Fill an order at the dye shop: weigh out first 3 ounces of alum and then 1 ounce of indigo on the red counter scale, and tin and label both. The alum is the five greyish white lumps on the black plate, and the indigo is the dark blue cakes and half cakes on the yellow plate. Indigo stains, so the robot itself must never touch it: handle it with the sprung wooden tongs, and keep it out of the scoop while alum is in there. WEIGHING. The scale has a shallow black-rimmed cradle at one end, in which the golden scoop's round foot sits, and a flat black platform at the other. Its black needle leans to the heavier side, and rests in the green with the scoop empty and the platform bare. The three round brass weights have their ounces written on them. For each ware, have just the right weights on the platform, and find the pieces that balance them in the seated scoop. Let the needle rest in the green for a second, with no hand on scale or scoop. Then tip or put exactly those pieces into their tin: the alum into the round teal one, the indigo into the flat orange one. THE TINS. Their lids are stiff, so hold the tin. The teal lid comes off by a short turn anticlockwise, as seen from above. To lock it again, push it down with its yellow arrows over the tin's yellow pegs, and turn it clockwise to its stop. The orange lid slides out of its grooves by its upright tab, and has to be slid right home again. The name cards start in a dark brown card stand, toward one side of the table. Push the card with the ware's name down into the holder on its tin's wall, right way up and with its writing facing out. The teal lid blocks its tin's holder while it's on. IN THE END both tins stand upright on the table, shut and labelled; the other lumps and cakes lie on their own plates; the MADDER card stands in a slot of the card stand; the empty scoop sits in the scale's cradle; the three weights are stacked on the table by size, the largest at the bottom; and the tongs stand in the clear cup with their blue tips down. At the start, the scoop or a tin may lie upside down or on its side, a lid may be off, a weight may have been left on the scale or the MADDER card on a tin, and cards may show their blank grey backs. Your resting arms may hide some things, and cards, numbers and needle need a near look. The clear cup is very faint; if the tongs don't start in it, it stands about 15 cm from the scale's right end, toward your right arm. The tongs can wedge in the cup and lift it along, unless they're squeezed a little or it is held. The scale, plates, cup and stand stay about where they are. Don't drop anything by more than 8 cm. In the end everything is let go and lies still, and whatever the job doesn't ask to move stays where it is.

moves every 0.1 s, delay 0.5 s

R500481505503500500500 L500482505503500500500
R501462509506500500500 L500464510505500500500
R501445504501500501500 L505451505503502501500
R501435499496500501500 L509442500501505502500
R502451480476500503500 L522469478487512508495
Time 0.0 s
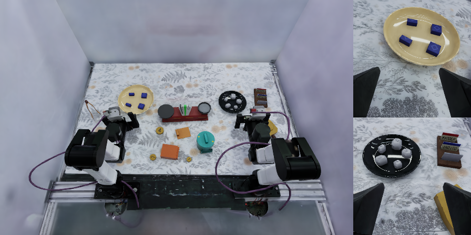C560 R582718381503516599599489499092 L430722382493518598598483510092

R505479461456501505500 L533505459473519513495
R507508449438501507488 L543535446461525518492
R507519437426501510488 L545548439455528520495
R506510430428502511483 L544549436454528522489
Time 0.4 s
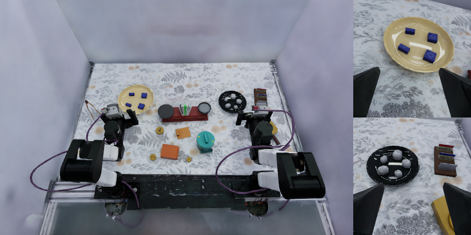C560 R581701383502507600599490498092 L430708383494510599598482508092

R504502427432502511491 L543545433456529522491
R500515430441502511492 L541540431458528521483
R497531434450501510500 L537536431460527521488
R495535446464501508500 L533531434463525521480
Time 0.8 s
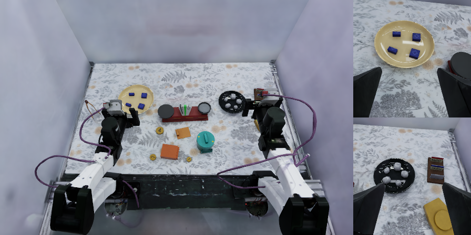C560 R583690379503529596600490500081 L441705373510529595599494492084

R494526461478500505500 L531526437466524520487
R496509479489500503500 L522524449473518516486
R497503489495500502500 L516522460478513513493
R498500494497500502500 L504524472484506509495
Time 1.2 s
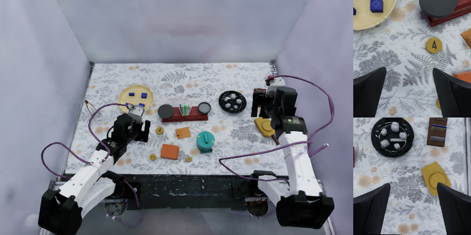C560 R586688368502570572600496501071 L458715355528567569592502461065

R498498496 L497523480489502506500
R499498498 L497513488494500502500
R500497499 L498508491496499500500
R500496501 L500504494497499499500
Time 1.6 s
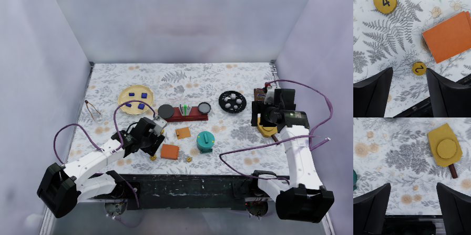C560 R585695359500581558600499501071 L469725339527589538578503438048

R500495502 L501501496498499498500
R500495503 L501502496498499498500
R500497503 L501501496498499498500
L502501496
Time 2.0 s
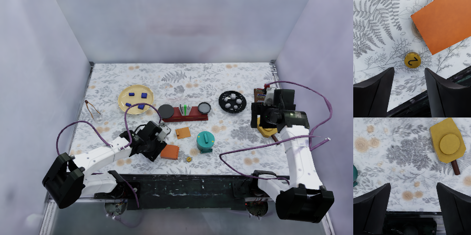C560 R585696358499583556600500502071 L467730335521593531577504436047

L502500498
hold
hold
hold
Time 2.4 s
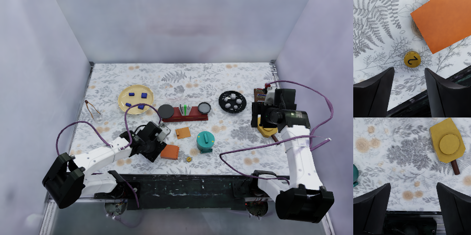C560 R585695358499582557600500502071 L467731335522593530577503436047

hold
hold
hold
L500506502
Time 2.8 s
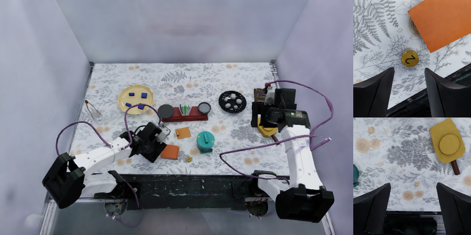C560 R585695358499583556600501501071 L468731334522593529577501436047

L500512503
L500518503
L501521503
L501518503
L502514504
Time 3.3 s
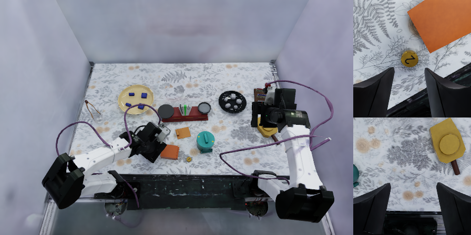C560 R585695358499583556600501501071 L468731334523593529577501437047

L502508504
L502507504
L500505502
L499505501
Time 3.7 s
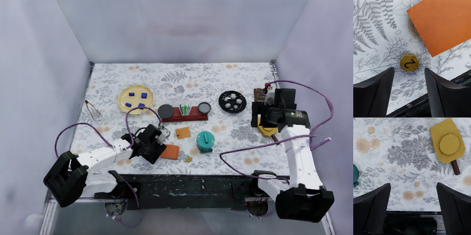C560 R585695358499583556600501501071 L467736334522593529577501437047

L499504501
L499504500
L498503500
L498503500
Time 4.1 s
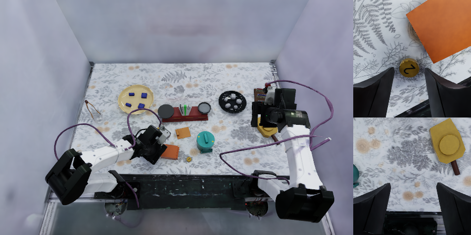C560 R585695358499582557600501501071 L468738335524592530577501437047

L498503500
L499502500
hold
hold
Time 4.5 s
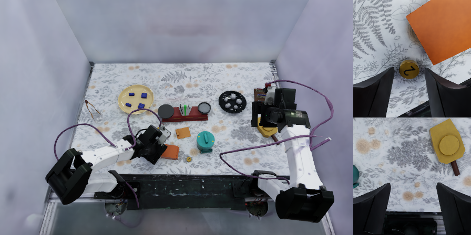C560 R585695359499582557600501501071 L468738335524592530577501437047

hold
L500499501500499500460
L500499501500499500460
L500499501500499500464
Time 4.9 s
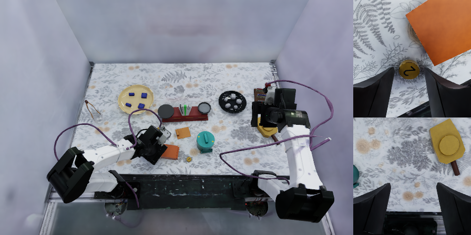C560 R585695359499582557600501501071 L468739334523593529577501437047

L500499501501499500470
L500499501501499500470
L500499501500500500470
hold
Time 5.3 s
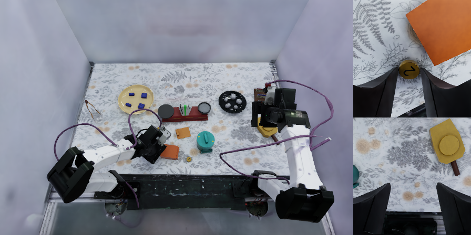C560 R585695359499582557600501501071 L468739334523593529577501437031

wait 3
L504484506502500498490
L509470510504499496490
L511461523504497497490
L512457534503495497490
L510464548501492499490
L508473554499491502490
L509479557497491502490
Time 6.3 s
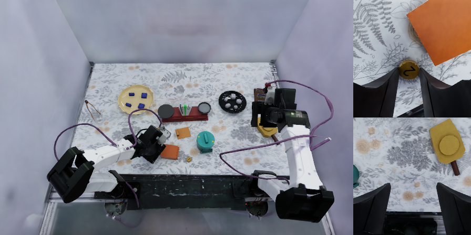C560 R585695359499582557600501501071 L468738335523593529578501437031

L511478559498491502490
L512475561499491501490
L512474561500490500490
L511475558499490500490
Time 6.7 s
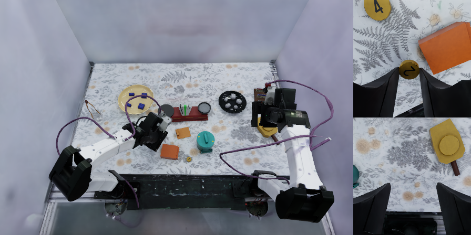C560 R585695359499582557600501501071 L472725350523591536584500445031

L509477556498489501490
L507485547498489501490
L505492539497489501490
L498508516495492503490
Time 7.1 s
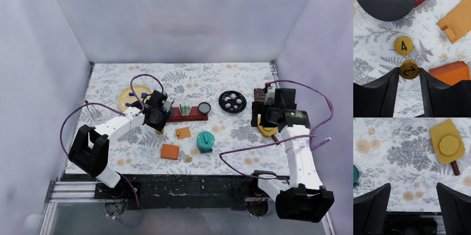C560 R585695359499582557600501501071 L477719371519591537589500454031

L494519500494494504490
L493517493495496504490
L494511492497497503490
L496507495498498502490
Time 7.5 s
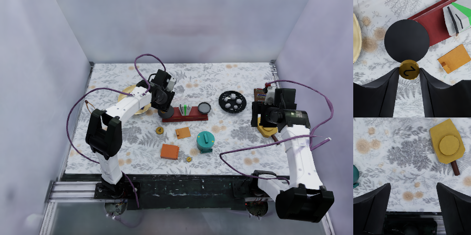C560 R585695359499582557600501501071 L481713390517590539592499462031

L496506495498498502490
L497505496498498502490
L497505496498498502490
L497505496
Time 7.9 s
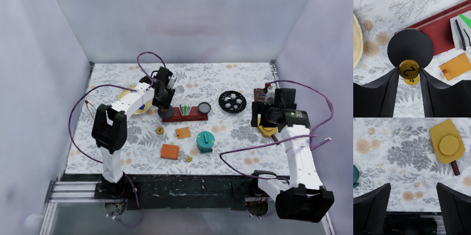C560 R585695359499582557600501501071 L480717391514592536594499465031

L497504496
L498504496
L499502498
hold
hold
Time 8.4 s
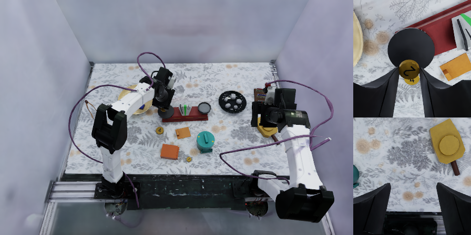C560 R585695359499582557600501501071 L479717391513592536594500466031

hold
hold
hold
hold
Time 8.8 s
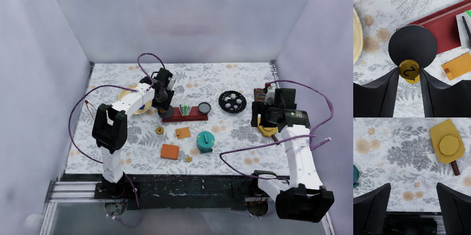C560 R585695359499582557600501501071 L479718390512593535594501467031

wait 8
L504502501
L506504502499501500490
L505512500498501501490
L502520498497501501490
L502518498
L502515498
L502511499
L503508500
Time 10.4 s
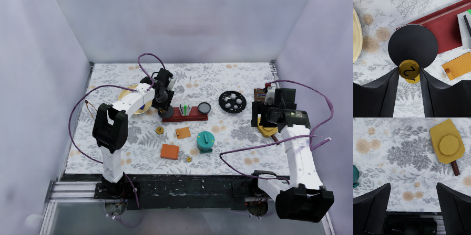C560 R585695359499582557600501501071 L479720390511594533594501467031

L503505501
L503504501
L503504500
L502504500
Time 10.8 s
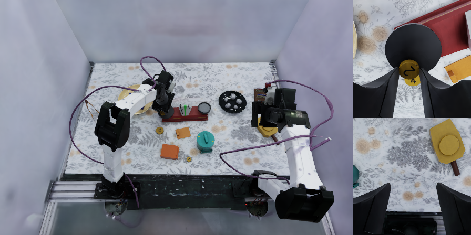C560 R585695359499582557600501501071 L478724389510595531594501467031

L502503499
hold
L501500500500500500514
L500499500500500500512
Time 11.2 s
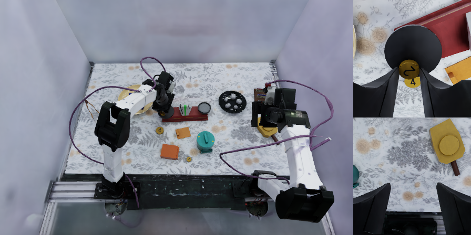C560 R585695359499582557600501501071 L478724389510594532594501467031

L500500500500500500511
hold
hold
hold
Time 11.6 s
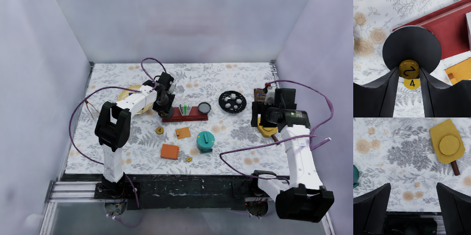C560 R585695359499582557600501501071 L479725389510594532594501466031

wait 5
L502484504502500499500
L504469509504500498500
L506460504504504498500
L508453499504508498500
L511473474501523500500
L514490452498537502500
L521495441499548501500
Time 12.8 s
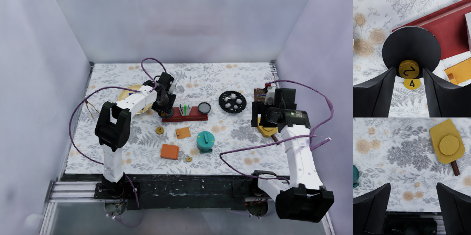C560 R585695359499582557600501501071 L479725389510594532594501466042

L525496441500553499500
L529494449502555496500
L530493453503556495500
L530493454503556494500
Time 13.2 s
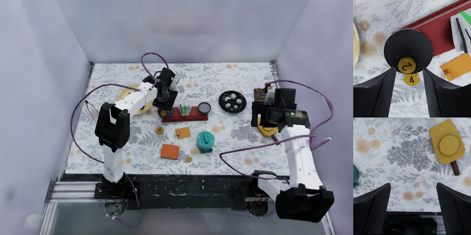C560 R585695359499582557600501501071 L482719387514594531589502455042

L530494453503557494500
L530495451503557493500
L529495449502557494500
L528496448501557494500
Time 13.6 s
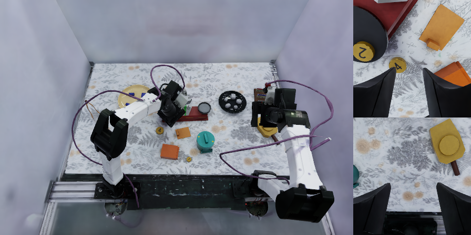C560 R585695359499582557600501501071 L489722368524596517557500418042

L528496448500557494500
L528495448500556495500
L529495449500556495500
L525503453499550496500
